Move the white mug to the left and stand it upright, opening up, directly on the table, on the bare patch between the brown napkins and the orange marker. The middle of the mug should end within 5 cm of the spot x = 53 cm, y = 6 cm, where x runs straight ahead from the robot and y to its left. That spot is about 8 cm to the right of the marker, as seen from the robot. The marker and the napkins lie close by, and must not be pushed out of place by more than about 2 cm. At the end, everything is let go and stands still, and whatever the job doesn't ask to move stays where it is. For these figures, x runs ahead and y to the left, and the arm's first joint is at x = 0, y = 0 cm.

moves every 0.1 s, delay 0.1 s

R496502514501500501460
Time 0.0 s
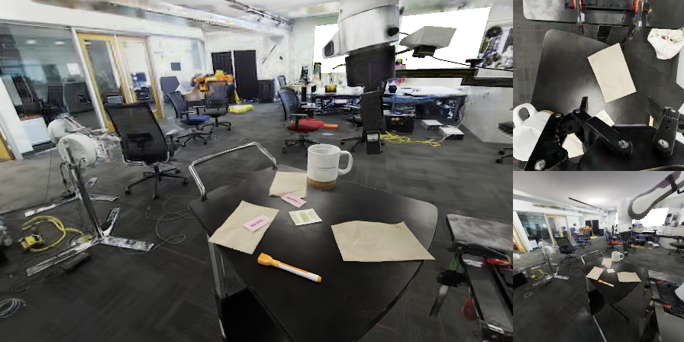C524 R555541356516598489460497408088e643431311

R492504527502501502460
R488506541503501504460
R486507551503500504470
R486507552503500503479
R485507553503500503489
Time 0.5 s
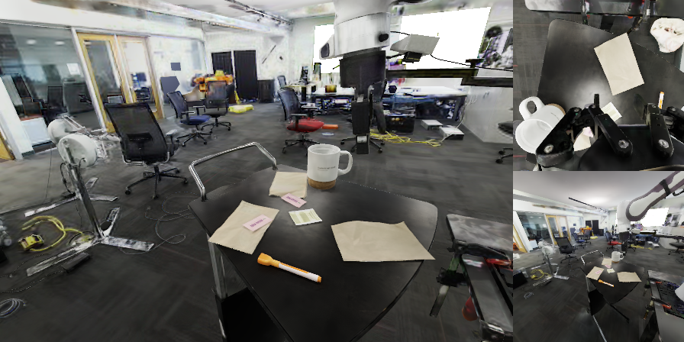C524 R552543367511599491458497409046e640431314

R484507553504500503500
R484507550504499503500
R484508551504499503500
R484509552504499503500
R485508550503500503500
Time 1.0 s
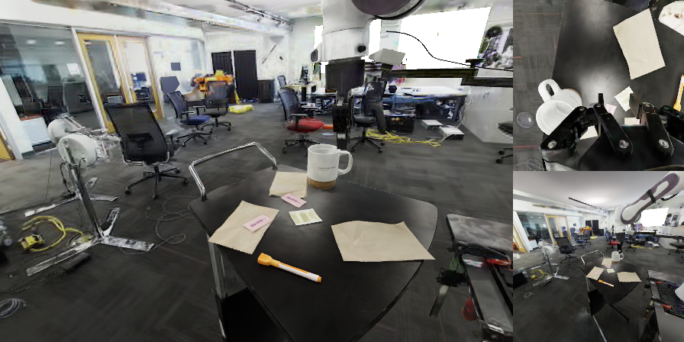C524 R547546383507600495457498410044e632433319

R485510549503500503500
R485510545502500503500
R485510539502499503500
R486509533501499503500
R487506526501500503500
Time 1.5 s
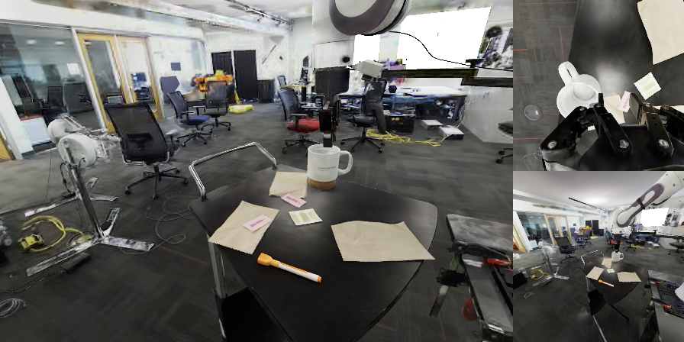C524 R544550397505600498457501410044e625435325

R489506521500500503500
R490506517500500503500
R491506515500500503500
R492506514500500503500
R493505514500499503500
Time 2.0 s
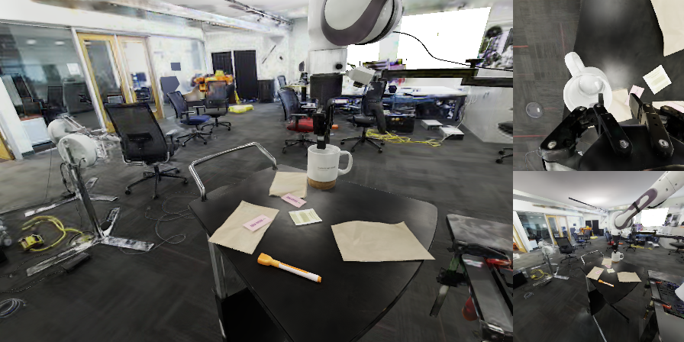C524 R542553401503600499456501410044e621437328

R493505514500499503500
R493505514
R494503511
R494502509
R495500507
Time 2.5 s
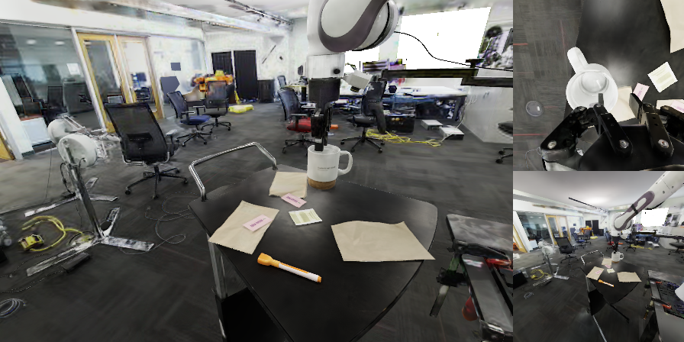C524 R542555404502600500456501410044e619438329

R495499506
R495498506
R495498506
R496499506
R498500504
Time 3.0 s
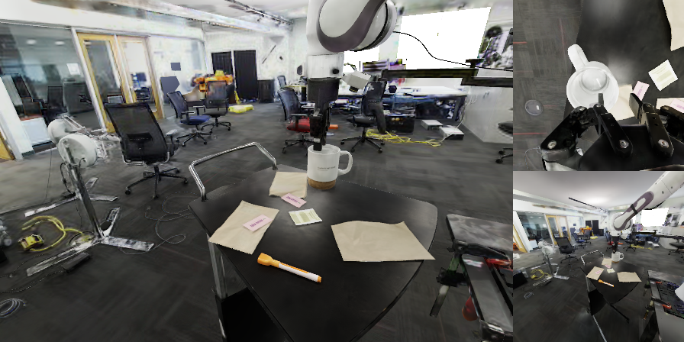C524 R541555405501600499457500410044e619438329

R499501502
hold
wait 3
R501509498
R502516496501501500500
R503522495
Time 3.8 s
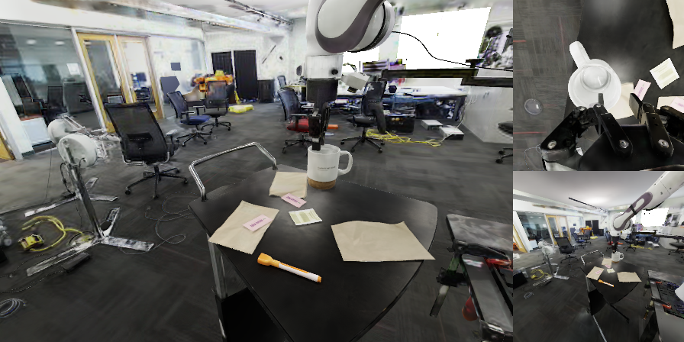C524 R540556406500600500457500410044e618439330

R504521494
R504519493
R503515493
R502513494
R502511494
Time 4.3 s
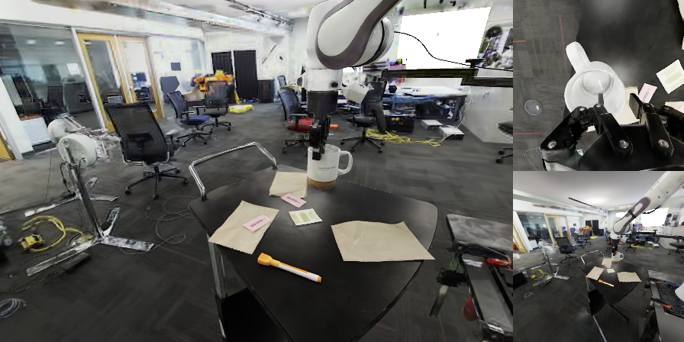C524 R541563406501600500456500410044e616440331

R501511494
R501511494
R501510493
R501507493
R501505493
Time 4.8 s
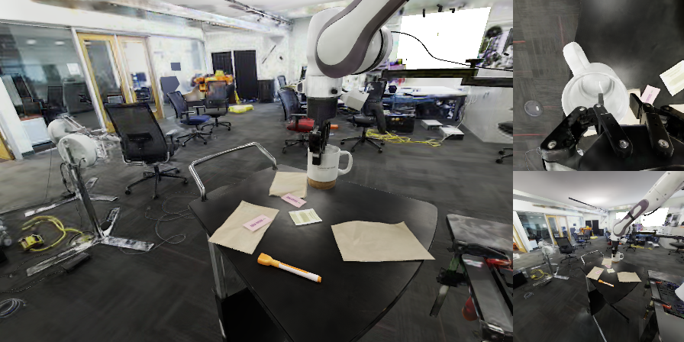C524 R541566406501600500456501410044e614441332

R501502493
R501501493
R501501493
R501501493
R501501494
R501500495
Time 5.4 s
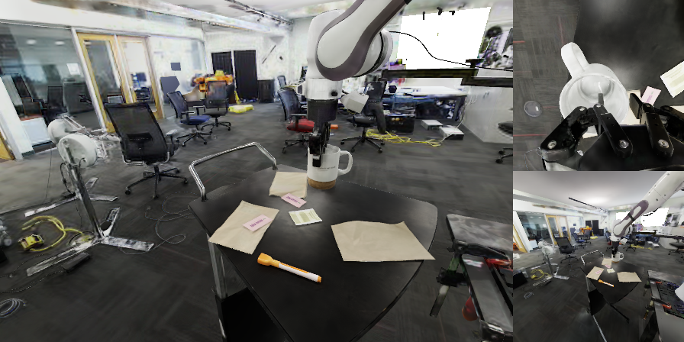C524 R541567405501600500456500410045e614441332

R501498497
R501497498
R501496498
R501497498
R501498499
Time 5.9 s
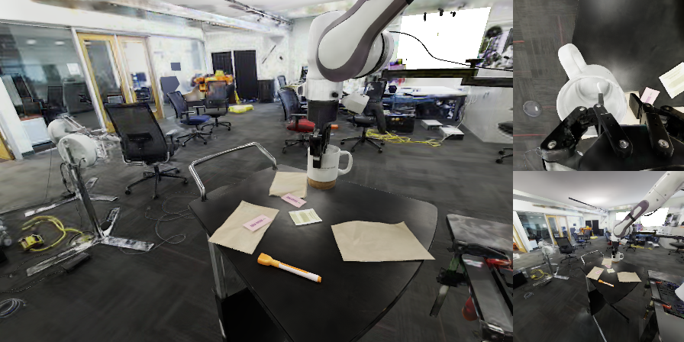C524 R541567404500600500456500410045e614441332

hold
hold
hold
R500500500500500500460
R500500500500500500460
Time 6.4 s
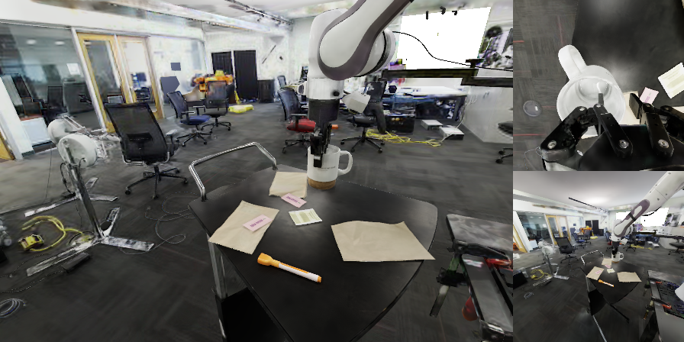C524 R541566404500600500456500410042e615440332

R500500500500500500460
R500500500500500500468
R500500500500500500478
R500500500500500500487
R500500501500500500491
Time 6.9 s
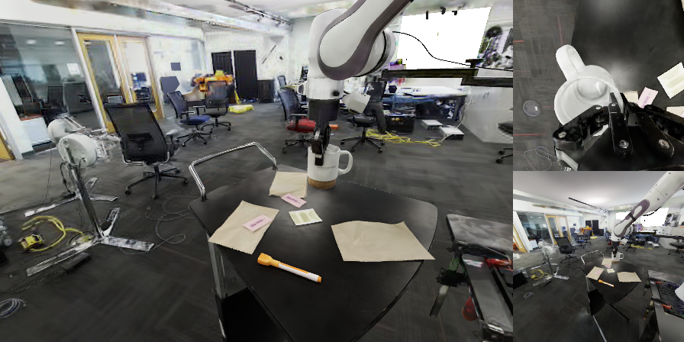C524 R541566404500600500456500410009e615440331

R500500501500500500491
R499490499500500500491
R499480497
R496470490
R493461482
R494466484
R497474489
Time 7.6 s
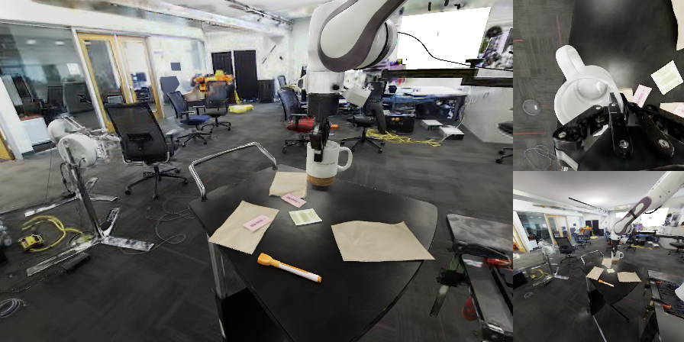C524 R539560401499600500456499410009e617439330

R502484495
R504491499
R505493501
R503493502
R502494502
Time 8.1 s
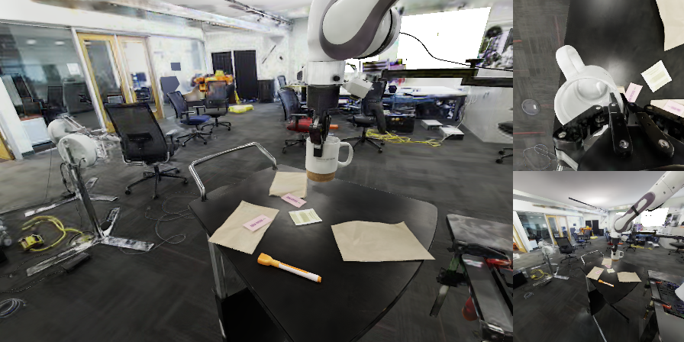C524 R539558399500600500456499410009e619438328

R500495502
R499497502
R499499502
R499500502
R499501501
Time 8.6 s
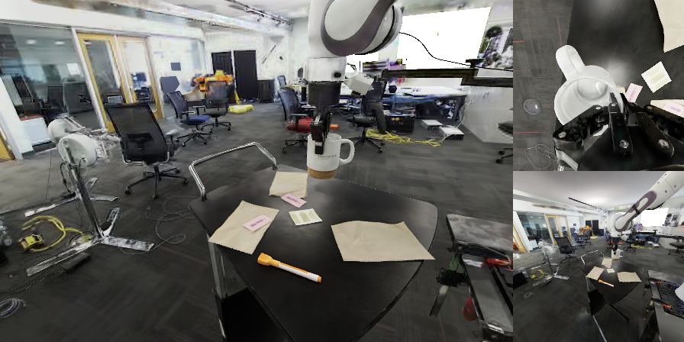C524 R540556399500600500456500410009e620437327

R493500489
R487498476
R482497463
R479497454
R482497452
R485498451
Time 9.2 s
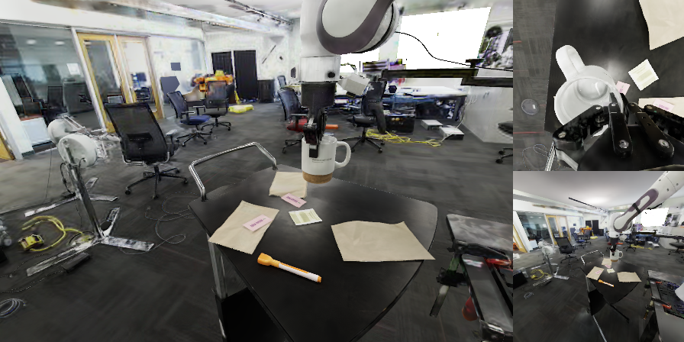C524 R533555388501600500456500410009e620437325

R487498452
R488499454
R487500454
R486501453
R486502454
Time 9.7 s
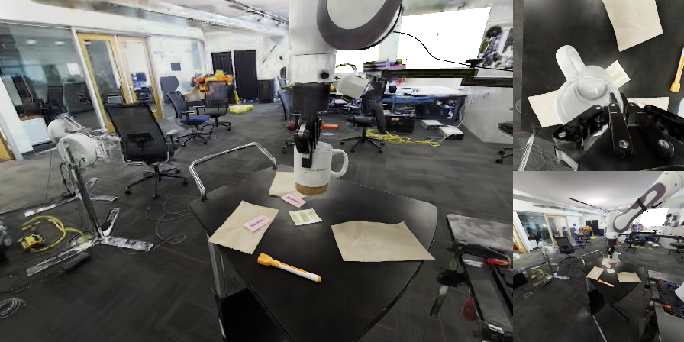C524 R526555372501600500456500410009e620436321

R486503454
R486504454
R486505456
R485507456
R485510457
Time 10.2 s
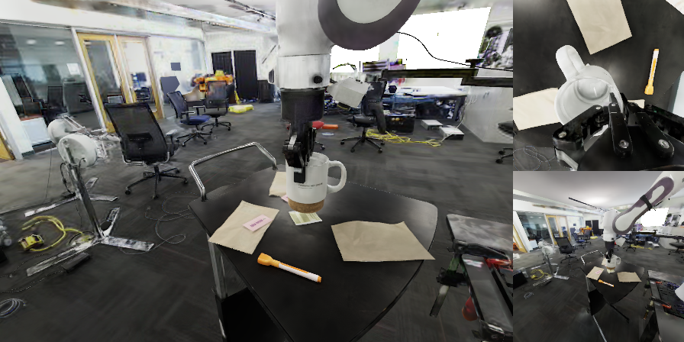C524 R519555355501600500456500410009e620436318

R485512459
R488512471
R489517478
R490520485
R490523487
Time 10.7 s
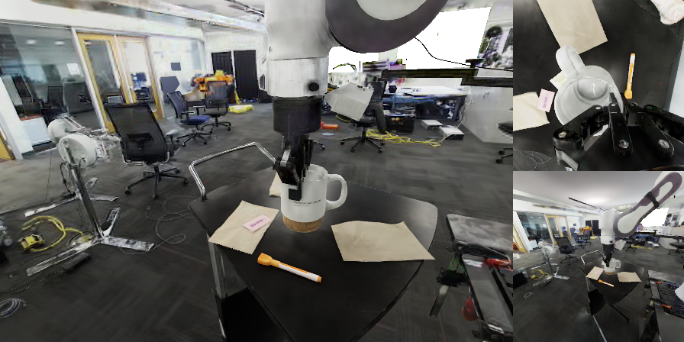C524 R516557343502600500456501410009e618436316

R491523487
R491520489
R493519492
R494517495
R495517497
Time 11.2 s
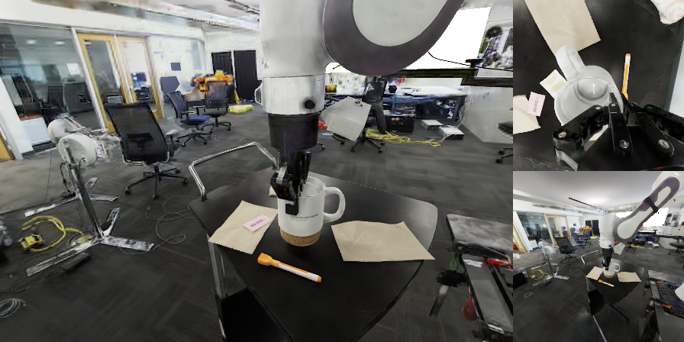C524 R514562340502600500456501410009e615437316

R496518497
R496518497
R497516497
R497513497
R497510497
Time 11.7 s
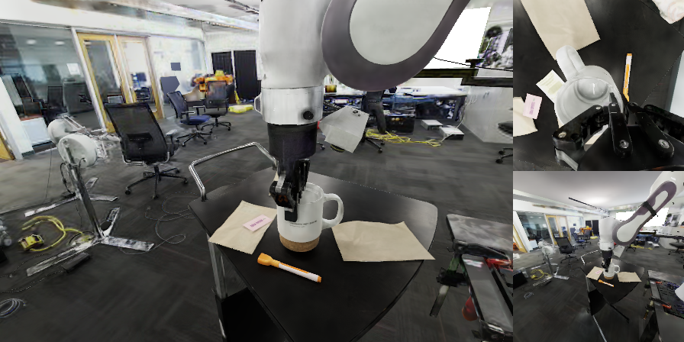C524 R514565340502600500456501410009e613438316

R497508497
R497507497
R498507497
R499505498
R499503499
